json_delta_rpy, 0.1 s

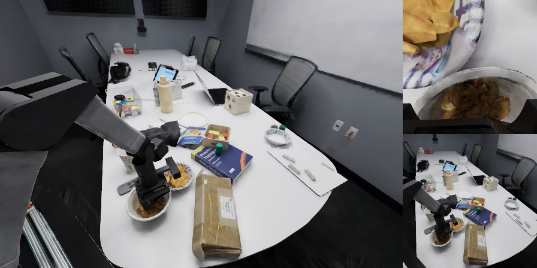R 314 53 30, 4 -12 -99, -45 -89 9, 52. Camera 163 -281 580, 67 45 -59, 58 -82 4

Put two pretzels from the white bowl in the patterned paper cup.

{"arm": {"position": {"x": 0.6, "y": 0.0, "z": 0.5}, "rotation": {"roll": 0.0, "pitch": 0.1, "yaw": -0.2}, "grip": 0.64}}
